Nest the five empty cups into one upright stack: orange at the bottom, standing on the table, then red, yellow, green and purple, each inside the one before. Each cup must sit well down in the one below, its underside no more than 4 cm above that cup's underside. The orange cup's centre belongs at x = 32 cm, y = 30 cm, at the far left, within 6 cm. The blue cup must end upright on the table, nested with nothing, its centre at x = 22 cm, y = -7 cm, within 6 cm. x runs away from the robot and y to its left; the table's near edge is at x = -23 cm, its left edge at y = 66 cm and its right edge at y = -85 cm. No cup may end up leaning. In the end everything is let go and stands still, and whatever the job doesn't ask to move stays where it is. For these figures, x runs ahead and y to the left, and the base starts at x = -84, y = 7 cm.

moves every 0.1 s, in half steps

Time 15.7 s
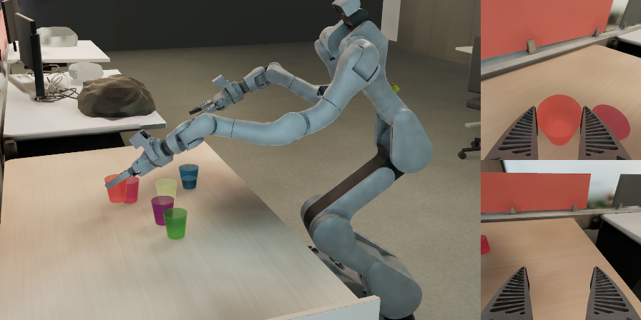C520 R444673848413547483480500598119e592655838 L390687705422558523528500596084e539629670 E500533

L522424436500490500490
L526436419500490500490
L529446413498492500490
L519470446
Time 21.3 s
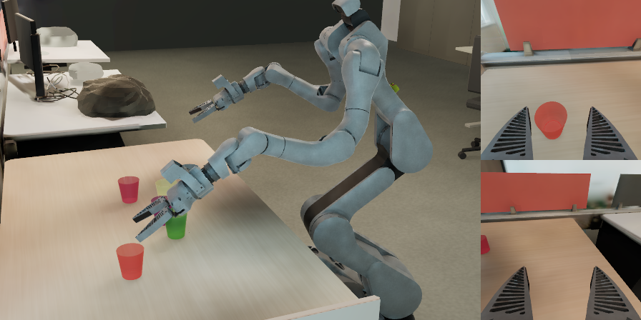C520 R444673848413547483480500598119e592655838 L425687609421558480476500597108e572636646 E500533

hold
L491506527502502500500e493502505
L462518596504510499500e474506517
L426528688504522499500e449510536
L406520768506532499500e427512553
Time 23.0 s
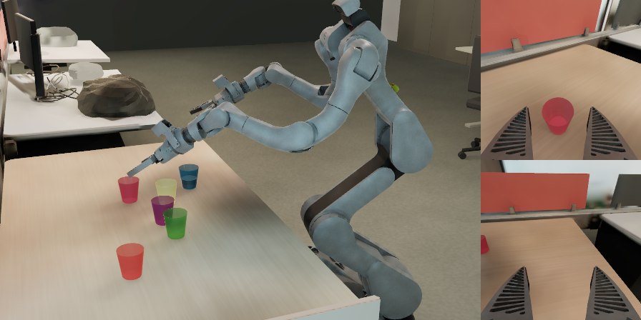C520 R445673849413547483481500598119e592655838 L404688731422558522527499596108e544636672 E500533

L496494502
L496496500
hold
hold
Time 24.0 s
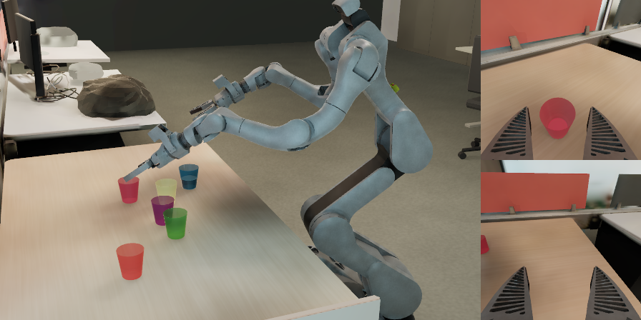C520 R445673849413547483481500598119e592655838 L399694732422558522527499596108e541634675 E500533

L461556505e470480531
L469546504e473480527
L482528502e482486518
L490508501e491494509
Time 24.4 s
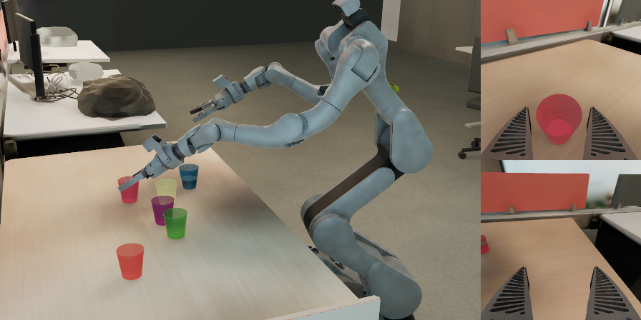C520 R445673849413547483481500598119e592655838 L395702733422558522526499596108e537631679 E500533

L496500502
hold
hold
hold
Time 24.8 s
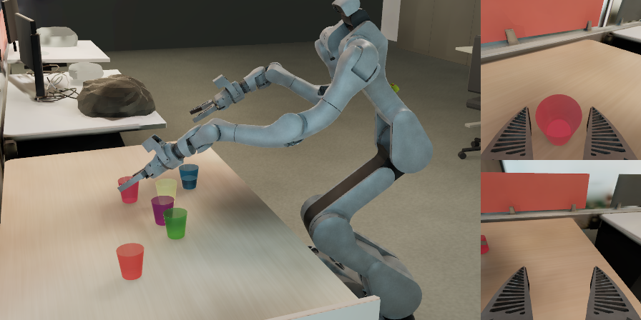C520 R445673849413547483481500598119e592655838 L394702733422558522527499596108e536631679 E500533

L500498500498500500467
L500500500498500500467
L500500498500500500484
L500500498500500500492
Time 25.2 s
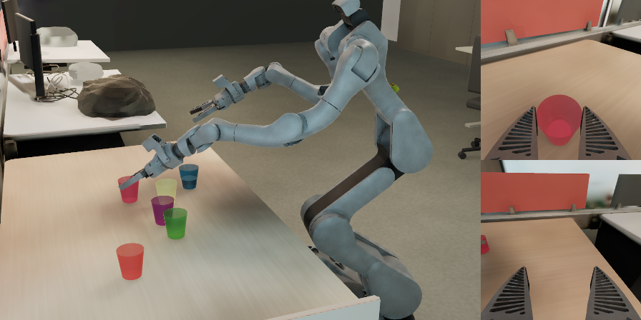C520 R445673849413547483481500598119e592655838 L394702733422558522527499596084e536631679 E500533

L500500500500500500492
L500500500500500500492
L500486498
L500470498
L506444468498496500490
L513426441500492500490
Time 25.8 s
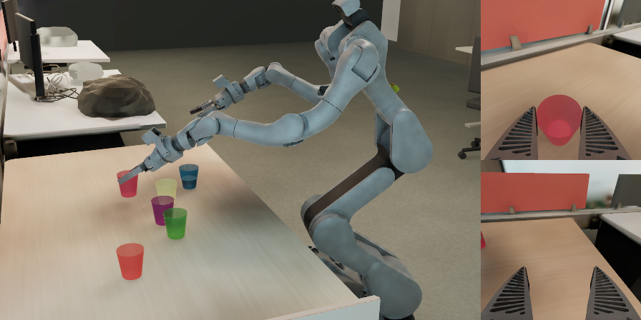C520 R445673849413547483481500598119e592655838 L394693729421558520525500597084e538631676 E500533

L518428420500490500490
L523442412498490498490
L523446408498490498490
L523444408500492500490
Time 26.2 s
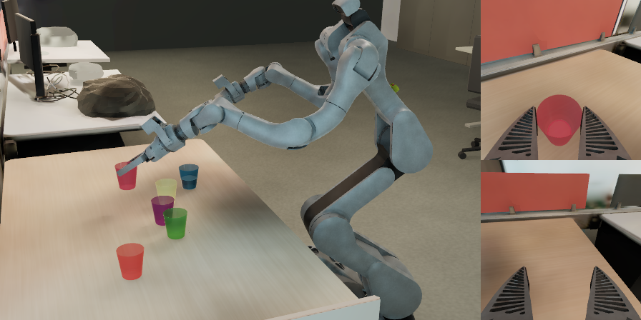C520 R445673849413547483481500598119e592655838 L397679711420558515518500598084e543632667 E500533

L523446408500492500490
L521446408500490498490
L521444410500490498490
L521442410498490500490
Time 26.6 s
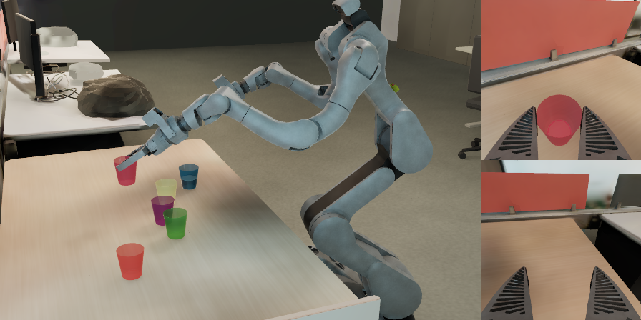C520 R445673849413547483481500598119e592655838 L401667692419558509511500599084e547631660 E500533

L514466447
L508492487e504490486
L503504504e501492490
L498498496
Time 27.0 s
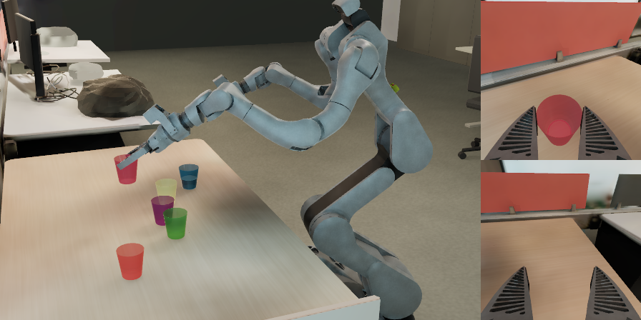C520 R445673849413547483481500598119e592655838 L403665688419558507509501600084e548629657 E500533

hold
hold
hold
L500514452502494498490e510496485
L507546324504478497490e537494458
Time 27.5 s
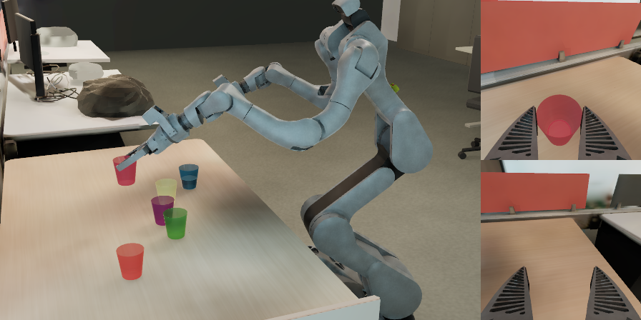C520 R445673849413547483481500598119e592655838 L402666680419558505506499600084e550629655 E500533

L532570178504462497490e571488428
L534556264500472496490e554492450
L561546251496472498490e558484448
L583528216498470502490e569476444
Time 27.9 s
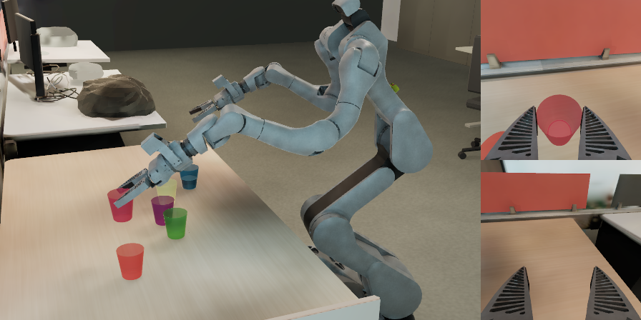C520 R444673849413547483481500598119e592655838 L410674626419558489484497599084e561626644 E500533

L569520287494478499490e549482462
L545514391496490498490e527488479
L522506452e513494492
L514502470
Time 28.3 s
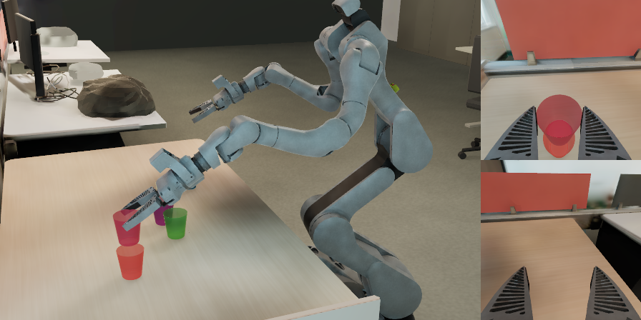C520 R444673848413547483480500598119e591655838 L419676602421558481476499597084e567623639 E500533

L502504498
L502504498
L502502498
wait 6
L498526498e499506504
L497584496e494518513
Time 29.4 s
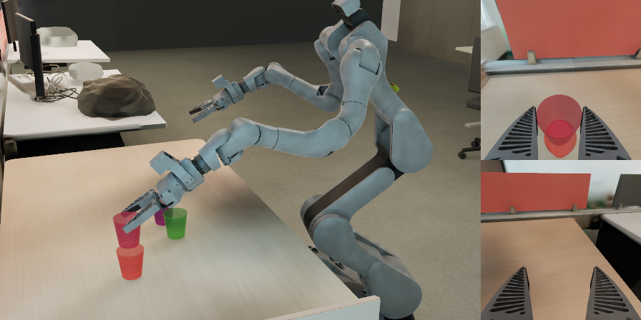C520 R444673848413547483480500598119e591655838 L419680601421558480476499597084e567624640 E500533

L500632500e491528523
L505618507e494524519
L503558506e497512510
L500514500
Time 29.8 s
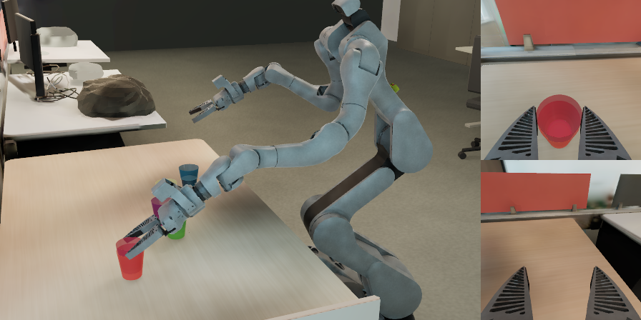C520 R444673848413547483480500598119e591655838 L419697602421558481476499597084e566628643 E500533

hold
hold
hold
L500498500498500500528
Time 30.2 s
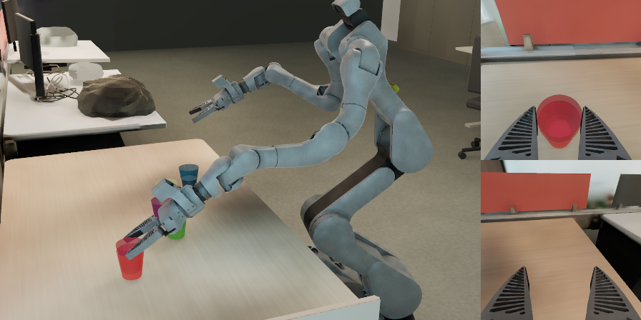C520 R444673848413547483480500598119e591655838 L419697602421558481476499597087e566628643 E500533

L500498500498500502528
L500488500500500502519
L500478500
L520454504
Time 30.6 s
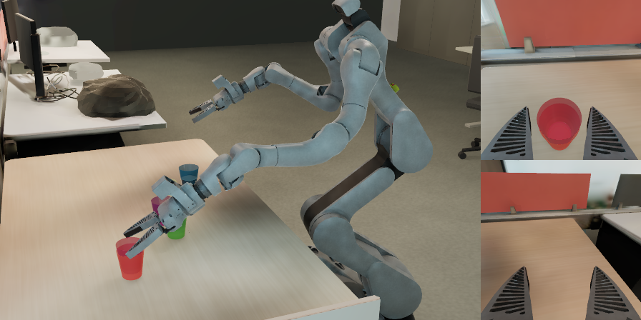C520 R444673848413547483480500598119e592655838 L419693602420557480476499597109e568628642 E500533

L539438511
L542444534
L535456555
L519480543
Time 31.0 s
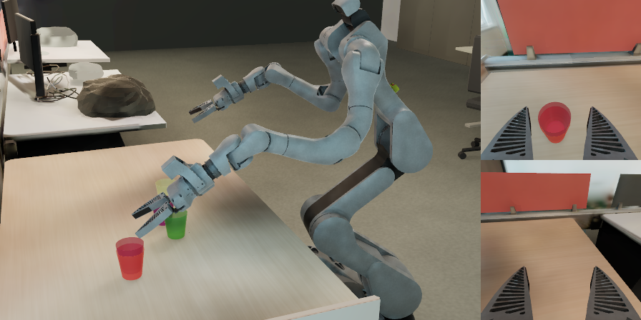C520 R444673848413547483480500598119e592655838 L426682608420557480475500597109e575630641 E500533

L507500521
L503504506
L501500504
L501502504
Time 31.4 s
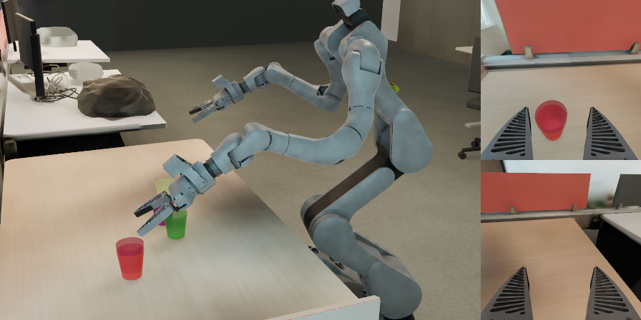C520 R444673848413547483480500598119e592655838 L426682609421557480476500597109e576631641 E500533

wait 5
L490496529498506500500e496498500
L468490607496524501500e490496501
L451486710494548503500e482496502
L457484795496566503500e477494503
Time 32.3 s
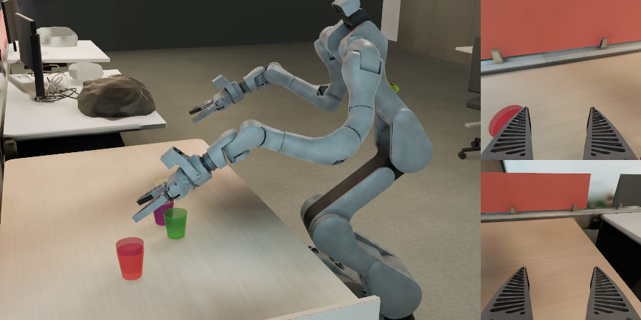C520 R444673848413547483480500598119e592655838 L421683640418558498499502600109e574631642 E500533

L493494846498574504500e475494505
L506492710500546504500e486496502
L537502706500546502500e488496502
L575518759500558498500e483498504
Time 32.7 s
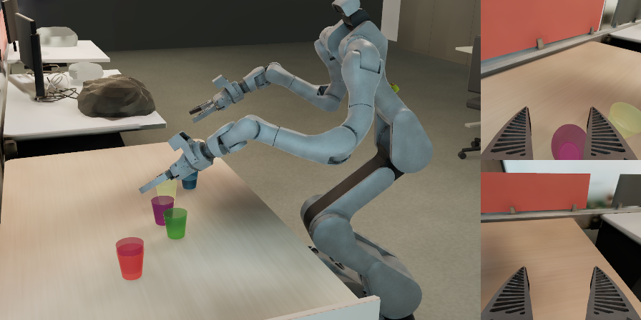C520 R444673848413547483480500598119e592655838 L426686694424558531539502592109e571630643 E500533

L598520762505558495500e485500506
L570504652502536498500e492498503
L529498560502516500500e496498500
L501494510
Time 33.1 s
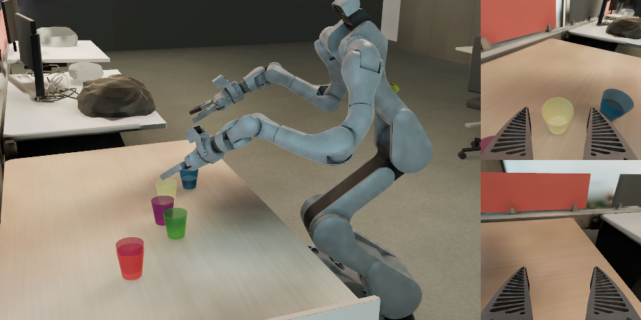C520 R444673848413547483480500598119e592655838 L438688722435558548559498581109e569630643 E500533

L496496500
L496498498
L496498498
L496498498
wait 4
L487518504e493506509
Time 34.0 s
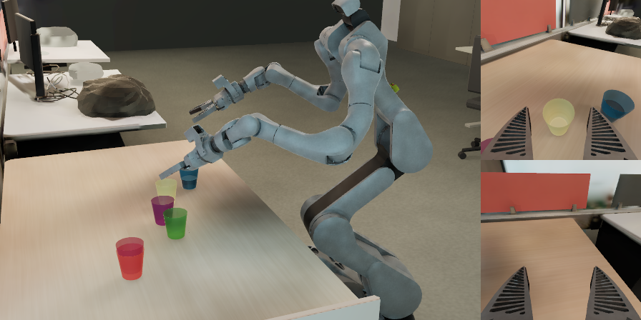C520 R444673848413547483480500598119e592655838 L438688722434558548559499581109e568631644 E500533

L462558517500498500500e470518529
L447586534e454524547
L457570535502500502500e459518541
L477526519e479508520
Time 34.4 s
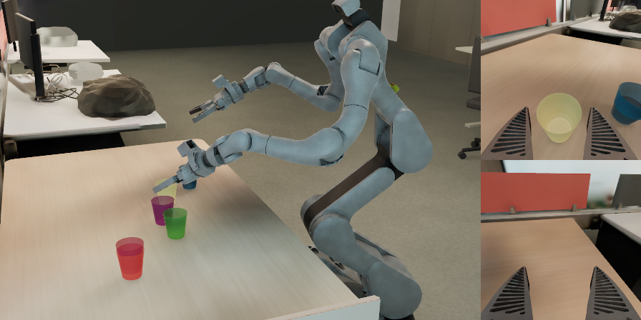C520 R444673848413547483480500598119e592655838 L431702727434558548558499581109e562634650 E500533

L489500505
L496496500
hold
hold
hold
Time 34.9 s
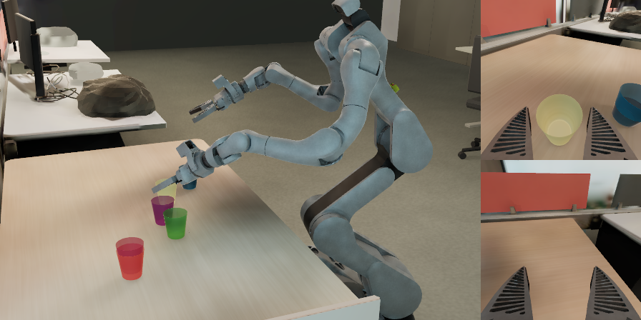C520 R444673848413547483480500598119e592655838 L430702727434558548558499581109e561634651 E500533

L500498500500500500467
L500500502500500500467
L500500502500500500484
L500500500500500500493
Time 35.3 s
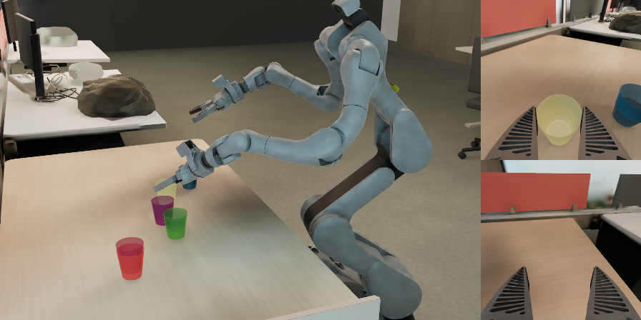C520 R444673848413547483480500598119e592655838 L430702727434558548559499581084e561634651 E500533

L500500500500500500493
L500500500500500500493
L500486500
L500470500
L500444500
L500426500
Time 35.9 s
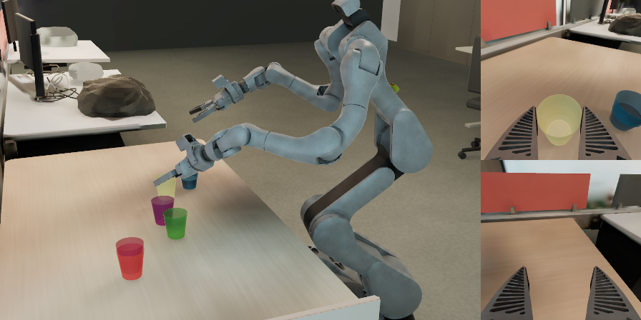C520 R444673848413547483480500598119e592655838 L430694727434558548558499581084e561632649 E500533

L500418500
L502420502
L502420502
L502418502
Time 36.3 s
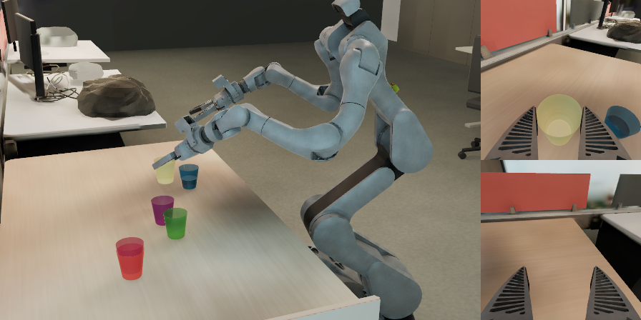C520 R444673848413547483480500598119e592655838 L430678727434558548558499581084e560629647 E500533

L502450502
L502484502
L504500502
hold
L504500502
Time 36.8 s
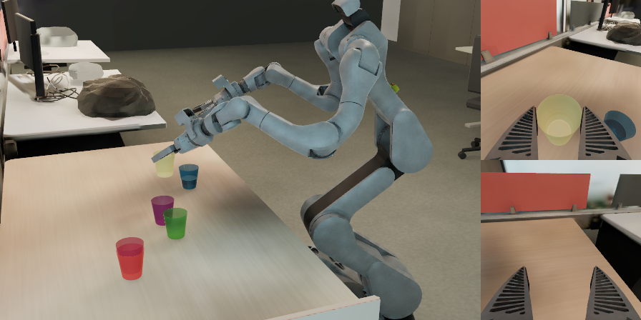C520 R444673848413547483480500598119e592655838 L429674727434558548558500581084e559628647 E500533

L502500502
hold
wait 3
L484500468498494500490e498496498
L445498378498474500490e505490489
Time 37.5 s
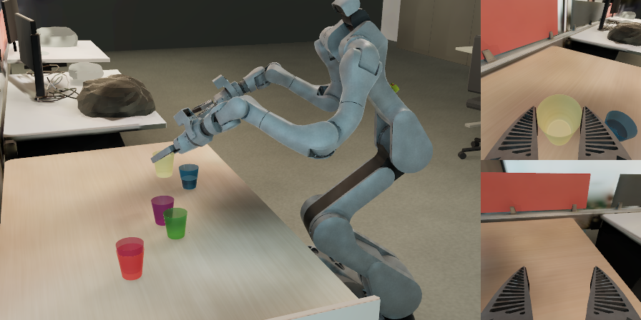C520 R444673848413547483480500598119e592655838 L427674722432558545555500583084e559627646 E500533

L407494257496450501490e515484480
L405492160496432501490e524480473
L449498276498456500490e516488482
L478502253500454500490e518488482
